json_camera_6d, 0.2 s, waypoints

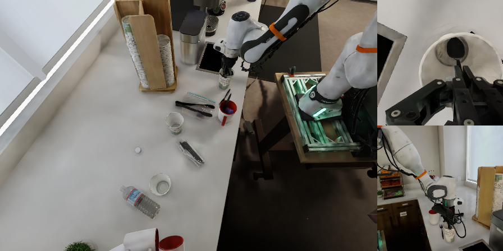R 208 -283 1002, 0 45 89, 19 88 -44, 8. Camera 857, 0 -45 -89
{"arm": {"position": [0.208, -0.283, 1.002], "rotation": [0.981, -0.174, 0.086, 0.194, 0.877, -0.440], "gripper": 0.008}}

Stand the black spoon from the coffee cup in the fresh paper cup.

{"arm": {"position": [0.208, -0.283, 1.002], "rotation": [0.981, -0.175, 0.086, 0.195, 0.876, -0.441], "gripper": 0.000}}
